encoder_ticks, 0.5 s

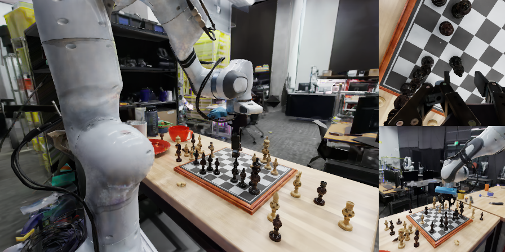R joints 2 -7 -2 -140 0 134 59, 472 0 109, 0 1 -100, 86 51 1, 39. Camera -109 -381 387, 65 72 -24, 75 -67 0
2071,1966,2023,456,2047,3574,2724,39

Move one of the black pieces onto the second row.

2071,1969,2022,463,2039,3570,2727,39
